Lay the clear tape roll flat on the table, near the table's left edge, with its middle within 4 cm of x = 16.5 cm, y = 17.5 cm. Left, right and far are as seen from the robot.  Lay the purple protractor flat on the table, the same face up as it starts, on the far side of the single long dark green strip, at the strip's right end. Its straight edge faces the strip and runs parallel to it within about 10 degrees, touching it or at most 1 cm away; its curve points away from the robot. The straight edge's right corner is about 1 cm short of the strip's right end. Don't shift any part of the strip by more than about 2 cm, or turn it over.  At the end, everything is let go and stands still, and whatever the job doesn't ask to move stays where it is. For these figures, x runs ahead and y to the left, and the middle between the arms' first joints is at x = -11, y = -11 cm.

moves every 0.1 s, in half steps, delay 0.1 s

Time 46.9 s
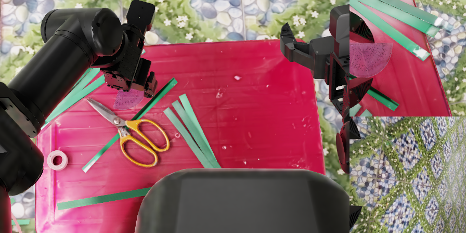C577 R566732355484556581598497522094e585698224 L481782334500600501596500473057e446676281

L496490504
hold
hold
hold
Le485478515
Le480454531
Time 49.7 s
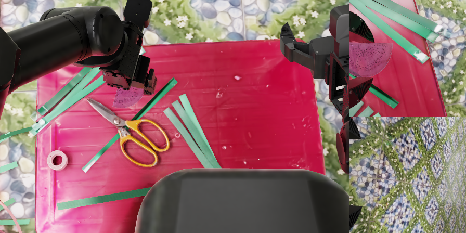C577 R566732355484556581598497522094e585698224 L480779333499600503598501480057e440659292

L517500461498464496490
L514500463500462496490
L514500463500462498490
L515498461498462498490
L516498463498462496490
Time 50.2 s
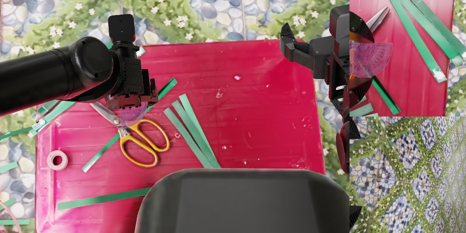C577 R566732355484556581598497522094e585698224 L482779324498600502599501515057e430663285

L512498465500462496490
L512498463500462498490
L514498463500462498490
L514498463500462498490
L512498463498462498490
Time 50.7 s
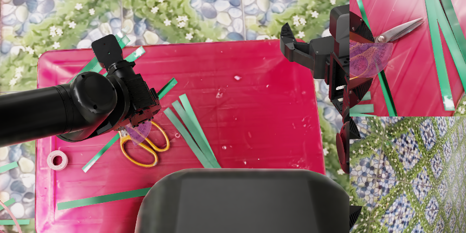C577 R566732355484556581598497522094e585698224 L483780316498600502588501548057e425669278

L512498463498462498490
L512498465500462498490
L512500463500462498490
L510500463498460496490
L510498465498460496490
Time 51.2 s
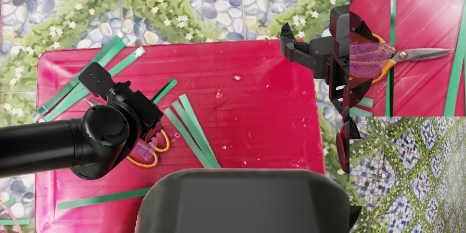C577 R566732355484556581598497522094e585698224 L485780307497600501566501575057e424675271

L510498467500462498490
L512498465500462498490
L514498465500462498490
L514498467500462498490
L514498467500462498490
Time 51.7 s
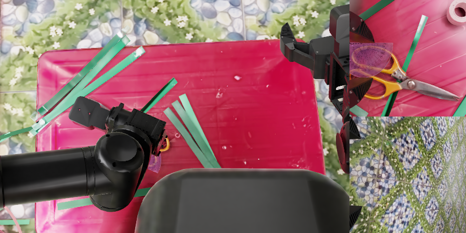C577 R566732355484556581598497522094e585698224 L486780299497600501537500593057e426682264

L512498465498460498490
L512498465498460498490
L512498467500460498490
L512500467500462498490
L512502467500462498490
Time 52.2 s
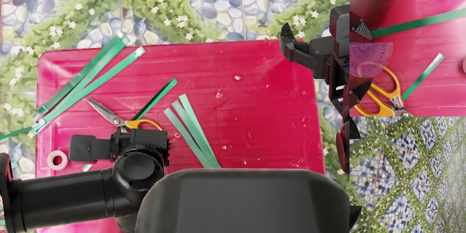C577 R566732355484556581598497522094e585698224 L488780289497600500499500600057e432689256

L510506469500470498490
L510510471498482498490e517524455
L505508478500488498490e515518459
L505510480498490498490
L503506488500492500490
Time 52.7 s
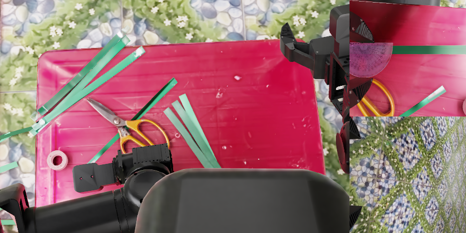C577 R566732355484556581598497522094e585698224 L490782282498600499483501599057e436694247

L500506498
L500510498
L500514500e508508474
L502514498e510510473
L498512496
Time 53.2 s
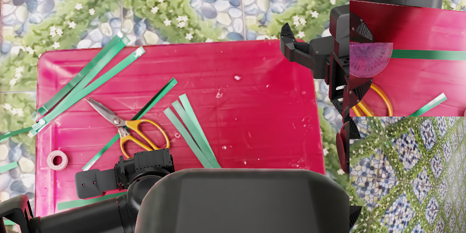C577 R566732355484556581598497522094e585698224 L490785282497600500482500598057e438696243

hold
L500500504
hold
L500498504
L500498504
hold
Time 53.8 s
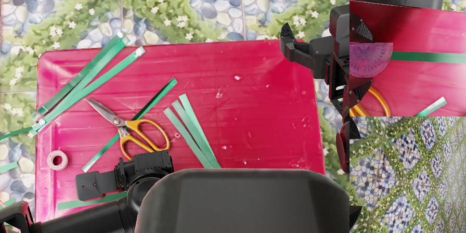C577 R566732355484556581598497522094e585698224 L490785281498600499481500598057e438696242

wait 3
L500504504500502498490
L501508508500504498490
L497508510
L497506512
L499502514
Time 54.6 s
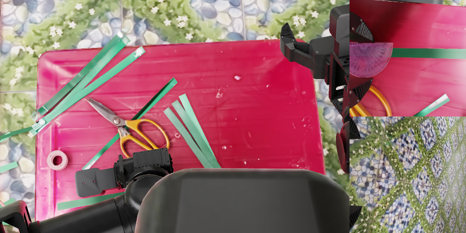C577 R566732355484556581598497522094e585698224 L490786283499600499483500599057e438696242

L499500514e512504495
L501500514e514506493
L500504506
L498504504
L500500500
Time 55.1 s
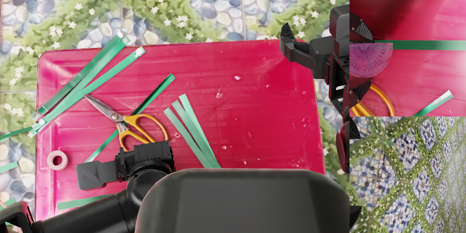C577 R566732355484556581598497522094e585698224 L491786286499600500483500599057e440697242

L500500500
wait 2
L500502498
L500506494
L500506494
L500500500
hold
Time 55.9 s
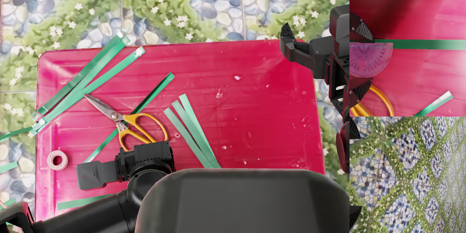C577 R566732355484556581598497522094e585698224 L491787286499600500483500599057e440697241

hold
hold
hold
L500500496504500500490
L500500494508500501490
L501502490508500501490
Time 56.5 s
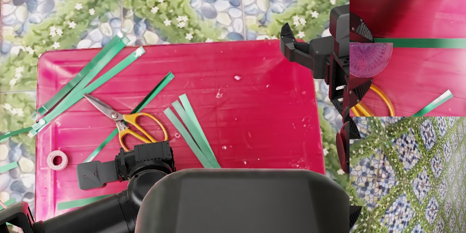C577 R566732355484556581598497522094e585698224 L491786286498600503483497598057e440697241

L501504492508500503490
L500500500500500500490
L500500500500500500490
hold
hold
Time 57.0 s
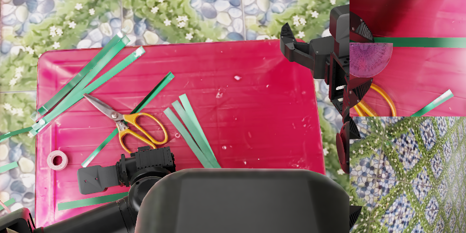C577 R566732355484556581598497522094e585698224 L491786287498600506483494598057e440697239

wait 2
L498504496
L498506496
L499506492
L499506488
L501506484
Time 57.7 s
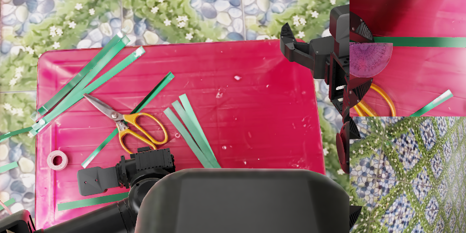C577 R566732355484556581598497522094e585698224 L491786287498600507483493598057e440698238

L501506480e508506474
L501504480e508506472
L501504482
L499502490
L498500494
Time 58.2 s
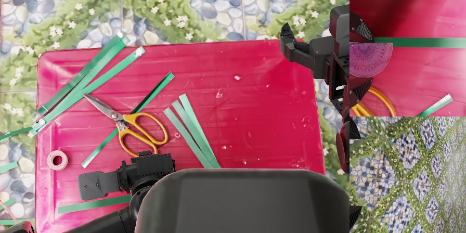C577 R566732355484556581598497522094e585698224 L491786285498600507483493598057e441698235

L498498496
L500494498
L500494504e507502488
L499494508e507504486
L497500508
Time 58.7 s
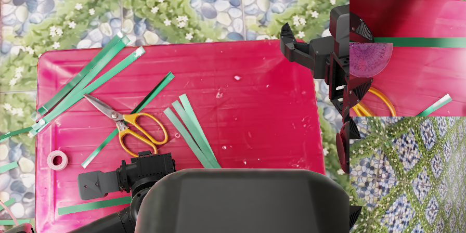C577 R566732355484556581598497522094e585698224 L491785284498600506483494598057e442699234

L497502512
L499500512
L499498510
L500498506
L500498506
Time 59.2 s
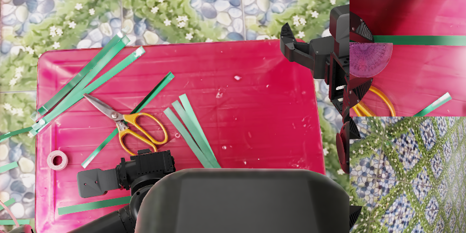C577 R566732355484556581598497522094e585698224 L491786285498600506483494598057e442699234

L500498506
L500500504
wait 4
L498500504
L498500506
L496502506
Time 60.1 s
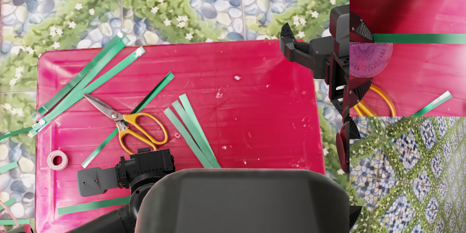C577 R566732355484556581598497522094e585698224 L491786286498600506483494598057e442699234

L496504504
L498504502
hold
hold
hold
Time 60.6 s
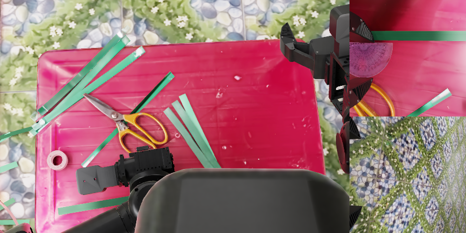C577 R566732355484556581598497522094e585698224 L490786287498600506483494598057e442699234

hold
L500500498500500500509
hold
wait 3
L500498500500500500514
L500498500500500500505
